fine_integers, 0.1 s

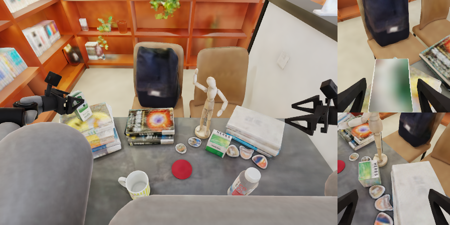R 457 -360 268, 55 67 -50, 77 -64 0, 89. L 578 441 218, 77 -43 -47, -50 -87 -1, 64. Base. Camera 65 60 674, 69 0 -72, 1 -100 1
45732,-35996,26800,-21708,-10172,-12572,8901,57802,44093,21838,24089,-6456,14458,6430,0,0,0

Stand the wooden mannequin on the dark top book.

45741,-35993,26804,-21700,-10177,-12573,8901,57596,44090,21838,24079,-6473,14486,6576,-13,0,4
